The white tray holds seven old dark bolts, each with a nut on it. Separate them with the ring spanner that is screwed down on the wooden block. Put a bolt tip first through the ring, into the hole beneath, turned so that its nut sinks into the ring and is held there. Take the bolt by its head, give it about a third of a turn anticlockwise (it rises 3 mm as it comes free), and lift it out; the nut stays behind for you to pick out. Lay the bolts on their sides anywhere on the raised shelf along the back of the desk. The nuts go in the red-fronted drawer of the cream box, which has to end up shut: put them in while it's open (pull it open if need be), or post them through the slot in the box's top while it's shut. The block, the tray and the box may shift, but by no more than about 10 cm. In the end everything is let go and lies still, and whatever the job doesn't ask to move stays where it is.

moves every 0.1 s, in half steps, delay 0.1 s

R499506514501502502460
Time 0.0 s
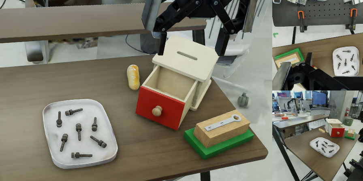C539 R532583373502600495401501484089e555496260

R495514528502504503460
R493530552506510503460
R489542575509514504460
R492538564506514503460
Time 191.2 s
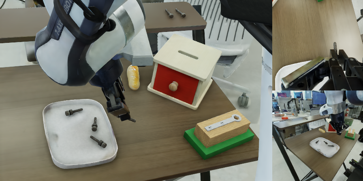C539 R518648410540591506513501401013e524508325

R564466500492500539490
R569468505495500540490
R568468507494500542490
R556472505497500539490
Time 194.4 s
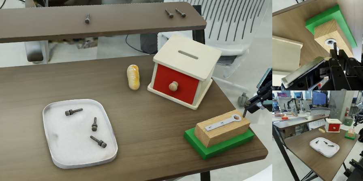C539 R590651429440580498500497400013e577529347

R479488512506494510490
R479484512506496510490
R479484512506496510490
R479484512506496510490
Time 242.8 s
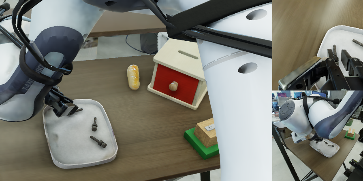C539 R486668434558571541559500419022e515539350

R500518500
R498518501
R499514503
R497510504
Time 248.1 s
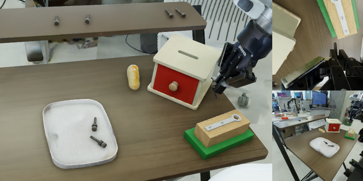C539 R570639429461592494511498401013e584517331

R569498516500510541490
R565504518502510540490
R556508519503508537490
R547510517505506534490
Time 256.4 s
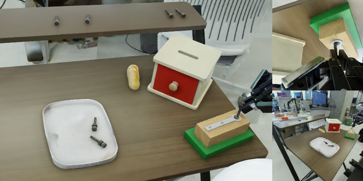C539 R587652432436577499502501400013e602537335

R497486490
R496492489
R494496490
R496500493
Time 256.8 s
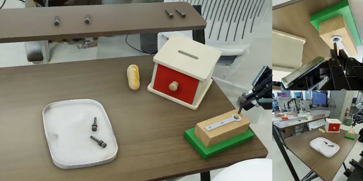C539 R587650431436577499503500400013e601536334

hold
hold
R497498504
R498498505
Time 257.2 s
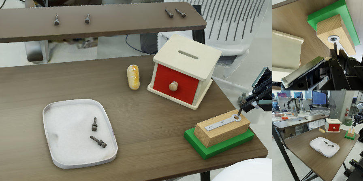C539 R587650430436577498502500400013e601535333

R500498504
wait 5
R504504503
R503508501
R503512501
R503516501
R503518501
R503522501
R501522502
R501522502
R501520502
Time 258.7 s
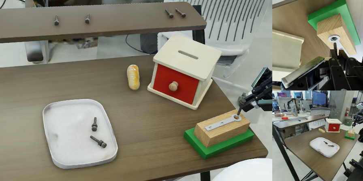C539 R587651430435576499502500400013e602536334

R502518503
R502516503
R503512505
R505508509
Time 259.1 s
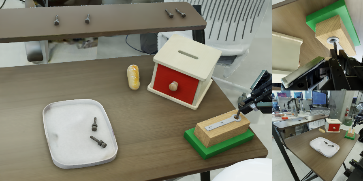C539 R586652429435576498502499400013e602536334

R505504509
R504502507
R502502503
hold
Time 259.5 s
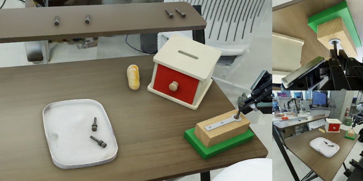C539 R587653431435576499502500400013e602537334

hold
hold
R502504499
R502508499
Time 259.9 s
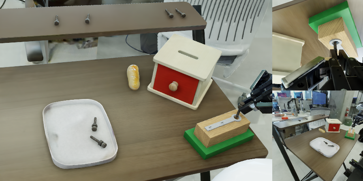C539 R587653431436576499502500400013e602537334

R502510499
R500512500
R500512500
R500514500
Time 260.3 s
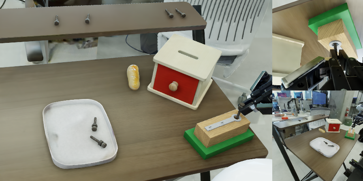C539 R587654431436577499502500400013e602537334

R500514500
R499514498
R499514498
R499514498
R499514498
R499514498
R499514498
R499514498
R499514498
R499514498
R499514498
R499514498
R499514498
R499508498
R499500498
R499494498
R499488498
R499480498
R498474497
R498474497
R498474497
R498474497
R498474497
R497476495
R496480493
R495486491
R494494490
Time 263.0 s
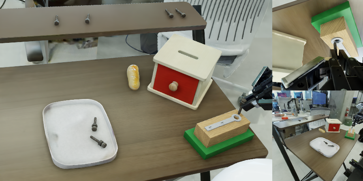C539 R588651432437577499503501400013e601536334

R495498491
R496500493
R495500496
hold
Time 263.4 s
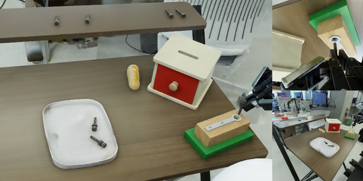C539 R587651430436577498503500400013e601536334

hold
hold
hold
hold
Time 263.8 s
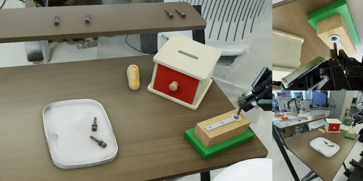C539 R587650430435576498502500400013e602536334

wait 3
R501506502
R501508502
R501512502
R501516502
R503518501
R504520503
R505520504
R506520506
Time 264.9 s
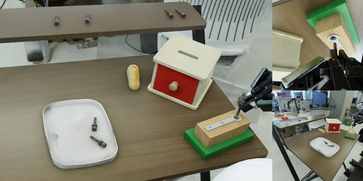C539 R586651430435576498502499400013e602536334

R506518506
R507518508
R507518508
R507518508
R505516509
R505512509
R502508508
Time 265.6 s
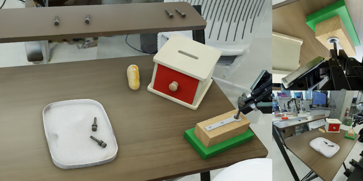C539 R587652430435576498502499400013e602536334

R504504507
R503500505
R503500505
hold
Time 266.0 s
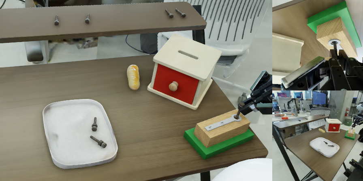C539 R587653430435576499501500400013e602537334

hold
hold
hold
R501500497
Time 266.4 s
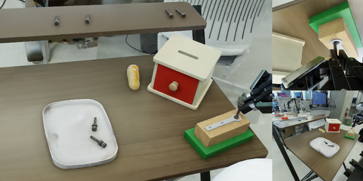C539 R587653431436576499502500400013e602537334

R501500497
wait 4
R499500498
R499504498
R499506498
R501510497
R501510497
R500510500
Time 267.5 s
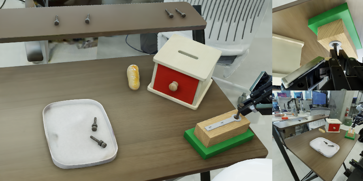C539 R587654430436577499502500400013e602538334

R500508500
R501504502
hold
hold
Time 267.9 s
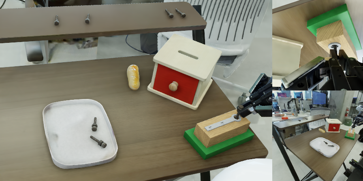C539 R587655430435576498502500400013e602538335

hold
R501506502
R501510502
R501512502
R499514503
R499512503500500500527
R502508503500500500527
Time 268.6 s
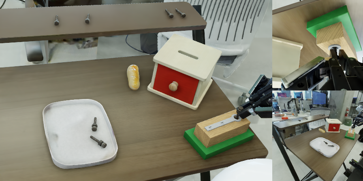C539 R587656430435576498503499400013e602539335

R502504503502500499527
R502502503502500499518
R501492502501502497509
R499484503501506493500
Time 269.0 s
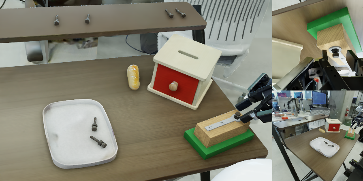C539 R587657430435576498503500400041e602539335

R498478501500514484500
R496472500500520475500
R491472492495528464500
R488476484494532457500
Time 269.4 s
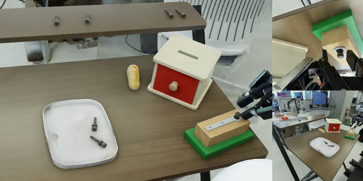C539 R588656434442581504496501400041e600535335

R489482476491534452500
R492486470488536450500
R495488466486538451500
R497488467486538451500
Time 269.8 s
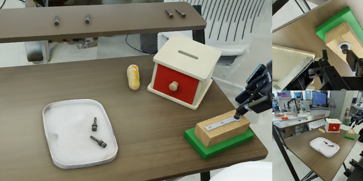C539 R586655435459591508482500402041e592527335

R498488469484538452500
R499488470485540453500
R500492475483540454500
R499496478484540456500
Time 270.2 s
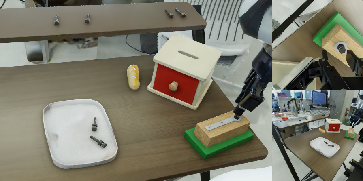C539 R586655433483598504466498406041e580520337

R500502479489530469500
R498508480495520482500
R504510479500514491500
R510512481500510496500
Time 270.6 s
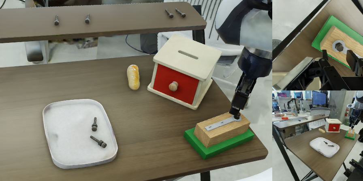C539 R585656433498600500456499410041e571519340

R508514482501508497500
R501512486501546497500
R496510489502586499500
R492508491502616499500
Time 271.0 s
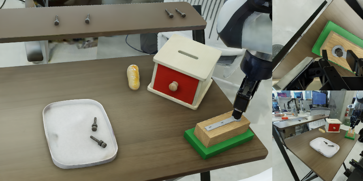C539 R587656432500600499446499416041e570519341

R488506491503630501500
R488504491503636501500
R490504490503638501500
R490502487503640501500
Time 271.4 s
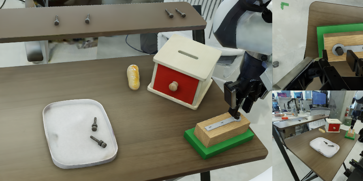C539 R587657432501600499407500463041e566519342

R492502486503640501500
R492502486503642501500
R492502486503642501500
R491504484503642501500
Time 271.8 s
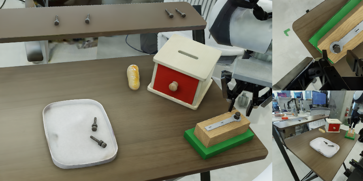C539 R587657432501600499408501539041e560519344

R491506484501642502500
R491508484501600502500
R493510483501560502500
R494510481499532503500
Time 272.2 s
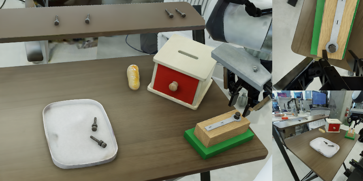C539 R587656433501600500439501579041e556519344

R494512481499520503500
R495512482499514503500
R492512482499510503500
R492510486499508503500
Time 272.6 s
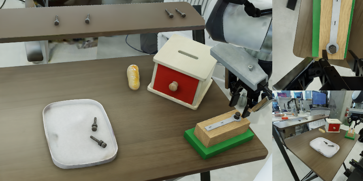C539 R587656432501600500446501584041e556519344

R495506491
R498500497
hold
hold
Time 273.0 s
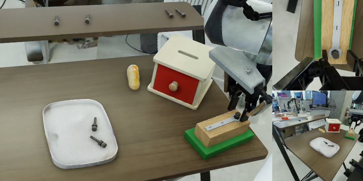C539 R586658430500600499448501586041e556518344

R500496500
hold
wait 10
R499500498500498500490
R499500498500498500490
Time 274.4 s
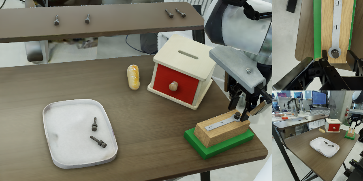C539 R586657431500600500448500586039e556518344

R500500500500498500482
R500502500500498500490
R500500500500498500472
R500500500500498500480
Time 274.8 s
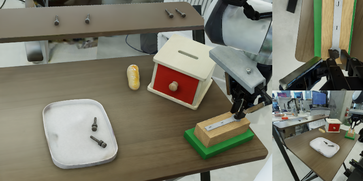C539 R586657430500600500448500585018e556518344

R500500500500498500482
R500500500500500500488
R500500500500500500488
R500500500500500500488
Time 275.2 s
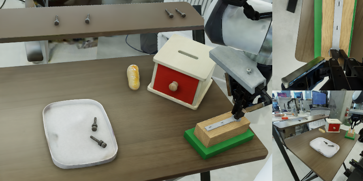C539 R586657430500600500447500585013e556518344

R500500500500484500490
R500500500500468500490
R500500500500448500490
R500500500500434500490
R500500500500414500490
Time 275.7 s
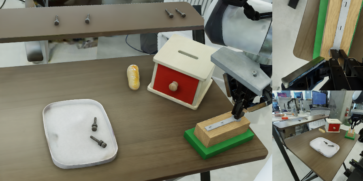C539 R586657430500600499430501572013e557518344

R500500500501398502490
R501500502501376502490
R501500502501360502490
R501500502501352502490
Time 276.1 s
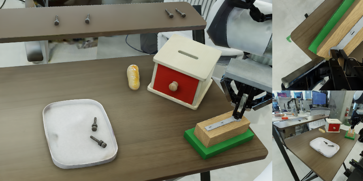C539 R586657430500600499404500529012e560518343

R501500502501348502490
R501498502501346502490
R500500500501344502490
R500500500500344500490
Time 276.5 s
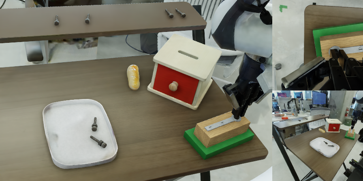C539 R586657430500600500418500443012e567518341

R500502500500344500490
R500502500498392501490
R500500500498438501490
R500502500498472501490
